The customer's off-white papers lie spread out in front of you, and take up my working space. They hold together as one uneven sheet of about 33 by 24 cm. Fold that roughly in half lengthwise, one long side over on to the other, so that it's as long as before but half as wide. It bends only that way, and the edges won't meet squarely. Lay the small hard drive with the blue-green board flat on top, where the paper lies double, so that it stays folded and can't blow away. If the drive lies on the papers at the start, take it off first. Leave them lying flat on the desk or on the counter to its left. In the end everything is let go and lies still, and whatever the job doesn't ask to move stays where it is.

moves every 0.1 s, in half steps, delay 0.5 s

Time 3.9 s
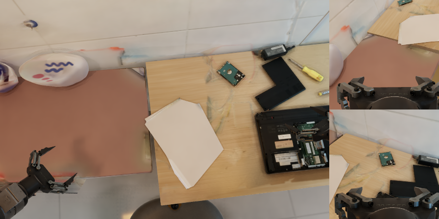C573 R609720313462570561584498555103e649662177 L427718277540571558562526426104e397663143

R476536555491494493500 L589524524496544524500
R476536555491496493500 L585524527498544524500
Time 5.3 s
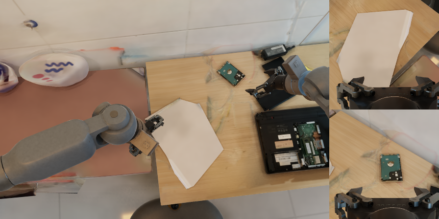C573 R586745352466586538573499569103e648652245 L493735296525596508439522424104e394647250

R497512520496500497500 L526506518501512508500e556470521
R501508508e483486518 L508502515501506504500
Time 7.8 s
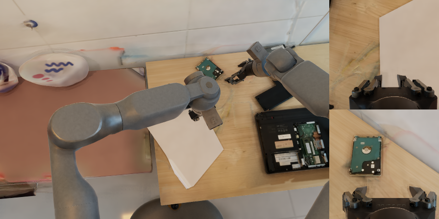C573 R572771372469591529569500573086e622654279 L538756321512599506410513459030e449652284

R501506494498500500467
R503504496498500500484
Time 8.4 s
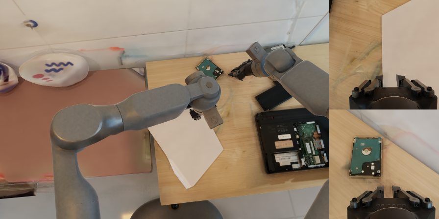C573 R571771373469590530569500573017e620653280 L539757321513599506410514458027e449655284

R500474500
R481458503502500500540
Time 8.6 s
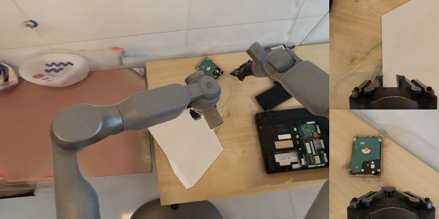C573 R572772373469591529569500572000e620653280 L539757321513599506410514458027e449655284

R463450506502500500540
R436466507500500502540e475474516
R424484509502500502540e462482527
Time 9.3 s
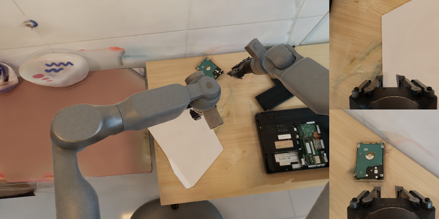C573 R568765373470591529570500572033e620649280 L539757321513599506410514459027e449656284

R486530512e467508519
R490518513e471498516
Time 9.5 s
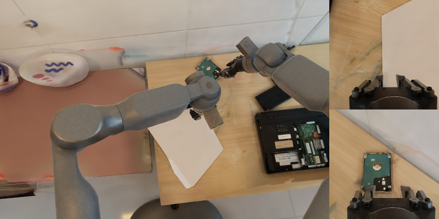C573 R560765374470591529570500572059e616647283 L539757321513599506410514459027e449656284

R496508512
R495504509
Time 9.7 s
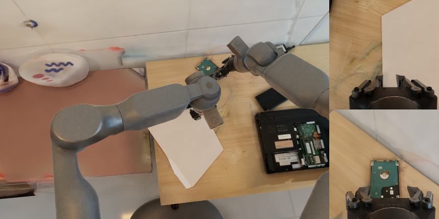C573 R553765374470591529569500573082e612648285 L539757321513599506410514459027e449656284

R495504503500500500460
R496500501500500500460
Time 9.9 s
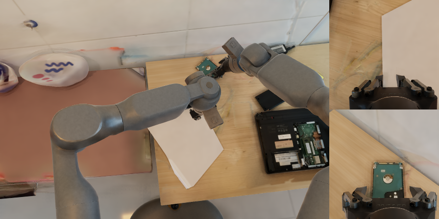C573 R551769375470591528569500572087e609650287 L539757321513599506410514459027e449656284

R498498502502500500460
R498500500500500500460e493490503
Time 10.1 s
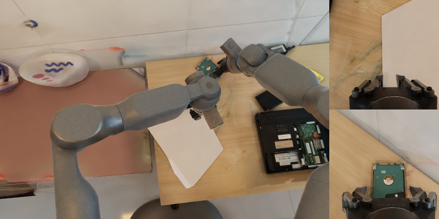C573 R550771376470591529569500572087e606650288 L539757321513599506410514459027e449656284

R498500500500500502460e491492503
R498500500500500500460
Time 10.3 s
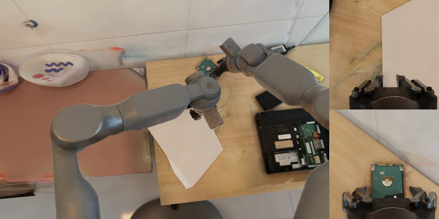C573 R550772377470591529569500572082e605651289 L539757321513599506410514459027e449656284

hold
hold
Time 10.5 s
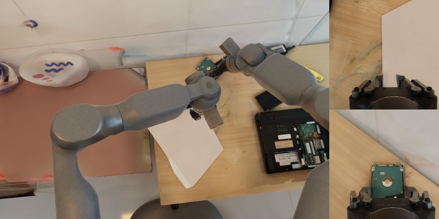C573 R550772377470591529569500572068e605651289 L539757321513599506410514459027e449656284

hold
hold
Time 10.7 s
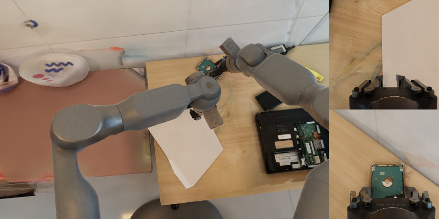C573 R550772377470591529569500572068e605650289 L539757321513599506410514459027e449656284

hold
hold
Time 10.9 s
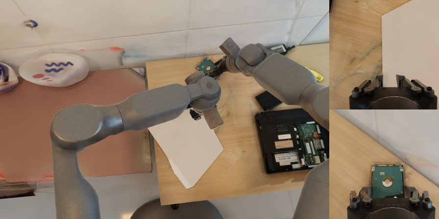C573 R550772377470591529569500572068e604650289 L539757321513599506410514459027e449656284

R500482500 L507512505
R500464500 L515526510
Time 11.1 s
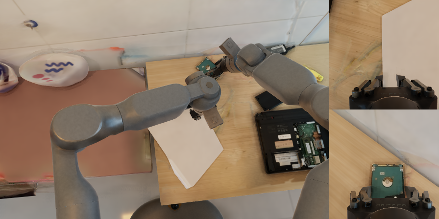C573 R550772377470591529569500572068e604650289 L539757321513599506410514459027e449656284

R523440483 L522540513
R544430462502504502490 L524546518
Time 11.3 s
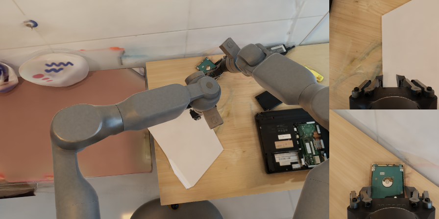C573 R550772377470591529569500572068e604650289 L539757321513599506410514459027e449656284

R570454436502510500490 L514544514
R575478418500510500490e578454437 L503538509e510534498
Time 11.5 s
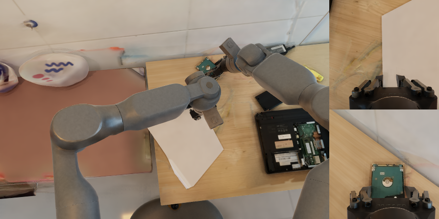C573 R550772377470591529569500572068e604649289 L539757321513599506410514459027e450656284

R570492413498508502490e566462439 L499526506e502528498
R563488431500506502490 L502516498
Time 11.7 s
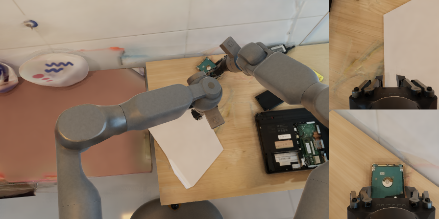C573 R550769376470591528569500572068e605648289 L540759322513599506410514459027e451657284

R541490456 L501508504
R524492475502504500490 L502508502
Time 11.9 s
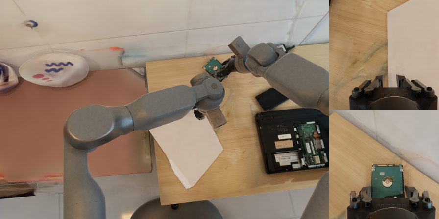C573 R557761371471591530571499570068e614641283 L543765323513599506410514459027e455661285

R507490493 L502506502500498500473
R500494500e498490498 L500502502500498500473
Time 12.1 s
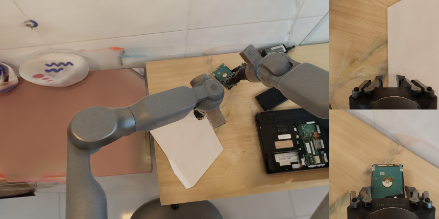C573 R564761364472591531574499568068e620638278 L543768324513599506410514459027e456663284

R499494504e493490503 L500500500500500500484
R499492506 L500500500500500500492
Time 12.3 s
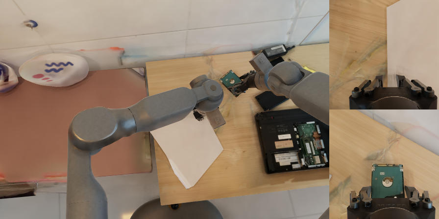C573 R572760355473591531575500566068e628635271 L543770324513599506410514459027e456665284

R499494506 L500500500500500500492
R499494506 L500500500500500500492
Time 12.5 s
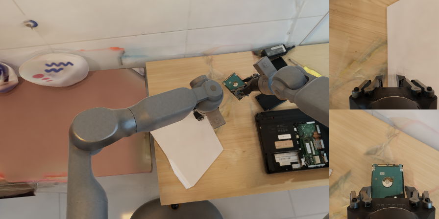C573 R574760353473591532576500565068e630634268 L543770324513599506410514459022e456666284

R499496506
R499496506
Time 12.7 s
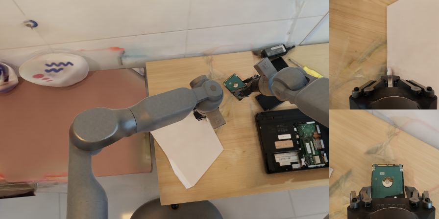C573 R574760352473591532576500565068e630634268 L543771324513599506410514458009e456666284

R499496504
hold
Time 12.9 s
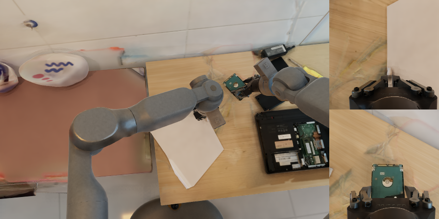C573 R574760353473591532576500565068e630633268 L543771324513599506410514458009e456666284

hold
hold
hold
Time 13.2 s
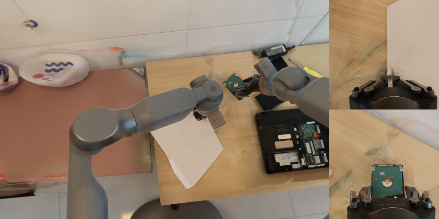C573 R574759353473591532576500565068e630633268 L543771324513599506410514458009e456666284

L500488500502500502492
L498476500504498503492
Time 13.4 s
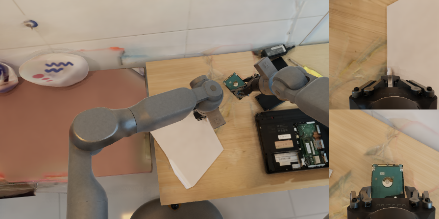C573 R574759353473591532576499565068e630633268 L543771324513599506410514458009e456666284

L497448495509498505492
L491428493513496508492
Re489486506 L488420486514496504492
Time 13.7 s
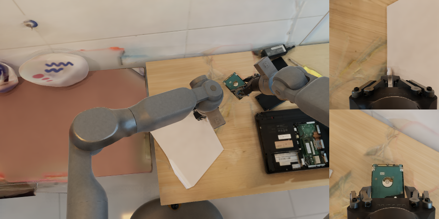C573 R574759353473591532576499565068e630633268 L543771324513599506410514458009e456666284

Re487484508 L479426481512494502492
L469434475512494500492
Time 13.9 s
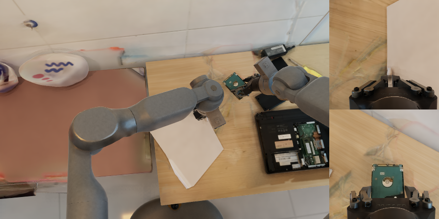C573 R574759353473591532576499565068e629633268 L543769324512599507410514458009e456664284

L468436471512494498492e447468488
L465448466511494492492
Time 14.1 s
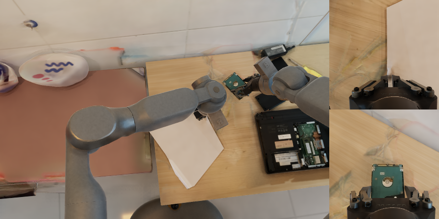C573 R574759353473591532576500565068e629633269 L542763324509599511411513457009e455661285

L465458464512496486492
L459466461513496484492
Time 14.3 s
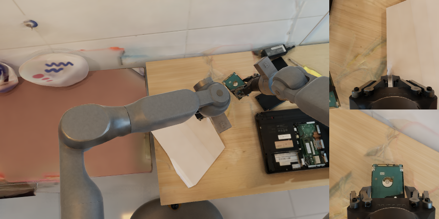C573 R574759353473591532576500565068e628632269 L540755323507598516412514455009e452655284

Re487486506 L458470457513496484492
R492498489e490484502 L456480455513496484492
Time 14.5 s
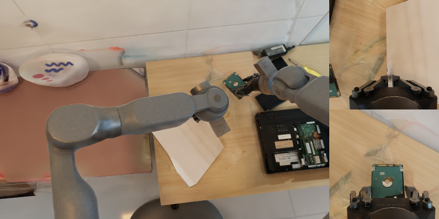C573 R574759354473591532576499565068e628632269 L537748321507598521413516453009e447651283

R485498478 L455490453513498484492
R462498446 L453504452511500483492
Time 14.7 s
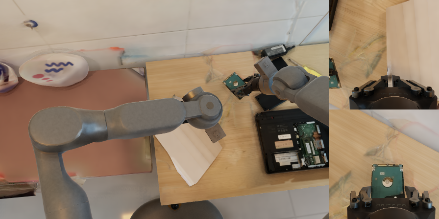C573 R574759353473591532576499565068e628631269 L533743319510596525416522451009e439649281

R445496425 L451512450511500483492
R431496407 L451518452508498485492
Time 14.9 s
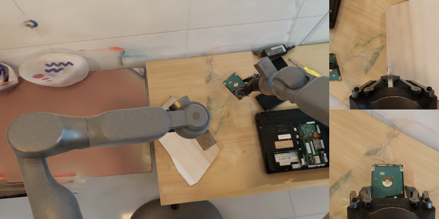C573 R574759353473591532576500565068e628631269 L528740315515594531419530450009e430649278

R429494404 L455522451508498485492
R427492404 L456532457508500485492e431542423
